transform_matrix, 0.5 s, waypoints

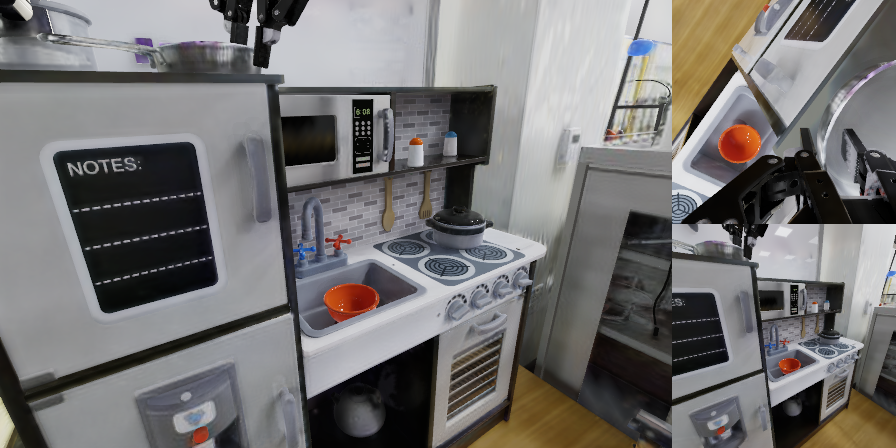R 535 199 391, 21 15 -97, 79 55 26, 27. Camera 155 340 325, 80 -51 -32, -55 -83 -4
matrix: -0.573 0.792 0.212 0.535 0.820 0.553 0.150 0.199 0.001 0.260 -0.966 0.391; gripper: 0.027

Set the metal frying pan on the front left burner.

matrix: -0.575 0.791 0.210 0.536 0.818 0.556 0.148 0.199 0.001 0.257 -0.966 0.392; gripper: 0.000
